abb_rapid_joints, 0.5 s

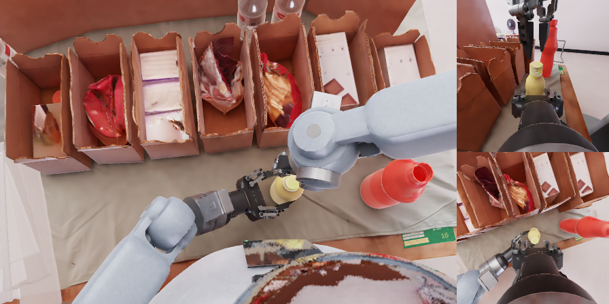R joints -157 -56 87 122 163 18 62, 244 -87 220, -2 0 -100, -25 -97 1, 56. L joints 78 -68 2 -92 11 2 34, 241 -83 92, 26 -80 -54, -95 -31 0, 62. Camera 111 47 1170, 19 -1 -98, -4 -100 0
T_ROB_R: MoveAbsJ [-156.9,-56.4,87.4,122.2,162.6,18.1,62.2], vmax, fine, tool0;
T_ROB_R: g_MoveTo 55.9;
T_ROB_L: MoveAbsJ [77.9,-68.4,1.5,-92.3,11.2,1.9,33.7], vmax, fine, tool0;
T_ROB_L: g_MoveTo 61.6;

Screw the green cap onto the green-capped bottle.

T_ROB_R: MoveAbsJ [-153.5,-45.9,80.2,134.8,146.4,15.4,61.7], vmax, fine, tool0;
T_ROB_R: g_MoveTo 66.3;
T_ROB_L: MoveAbsJ [82.1,-64.6,-2.1,-97.4,8.5,2.1,33.3], vmax, fine, tool0;
T_ROB_L: g_MoveTo 44.6;
